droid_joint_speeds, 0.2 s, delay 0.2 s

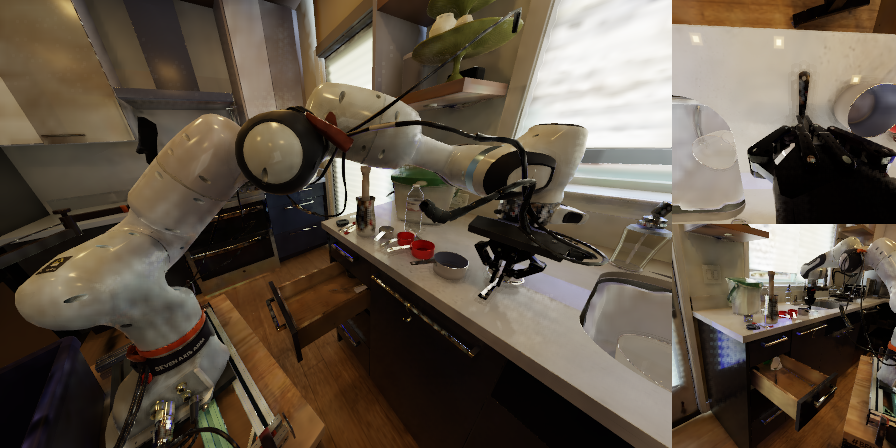R joints -33 49 -11 -61 10 109 -30, 589 -486 31, -1 2 -100, 24 97 2, 10. Camera 54 -466 379, 64 65 -41, 69 -72 -7

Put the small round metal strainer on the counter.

[0.00, 0.01, 0.00, -0.03, 0.00, 0.05, 0.00, 1.00]
